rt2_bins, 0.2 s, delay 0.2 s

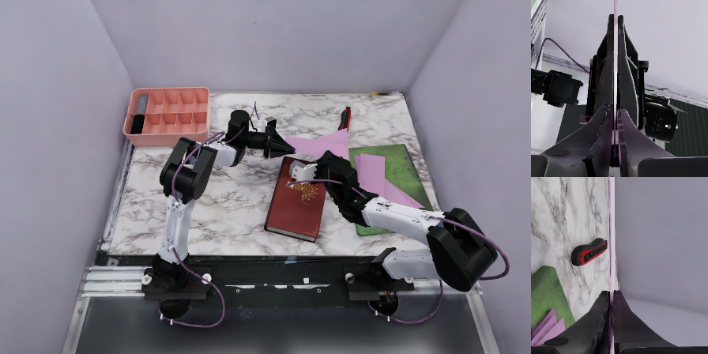R 347 -151 173, 91 26 -31, 33 -6 94, 3. L 367 -43 174, -6 -100 -6, 35 -8 93, 3. Camera -175 52 946, 49 -2 -87, -1 -100 1

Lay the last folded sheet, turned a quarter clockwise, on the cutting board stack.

0 128 128 129 129 127 129 255 126 129 128 128 128 126 169
